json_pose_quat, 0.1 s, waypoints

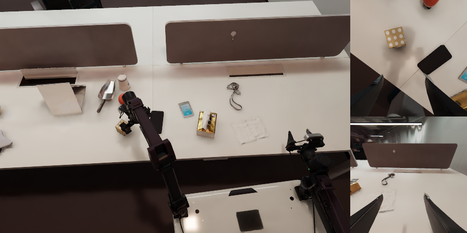R 249 -312 174, 100 -3 -2, -3 -100 -1, 88. L 414 475 149, 20 14 -97, 59 -81 0, 87. Camera -180 345 1149, 52 -6 -85, -13 -99 0
{"right": {"position": [0.249, -0.312, 0.174], "rotation": [0.008, 0.715, -0.012, 0.699], "gripper": 0.088}, "left": {"position": [0.414, 0.475, 0.149], "rotation": [0.036, -0.943, -0.308, -0.118], "gripper": 0.087}}

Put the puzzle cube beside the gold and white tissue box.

{"left": {"position": [0.426, 0.496, 0.137], "rotation": [0.042, -0.933, -0.338, -0.114], "gripper": 0.088}}
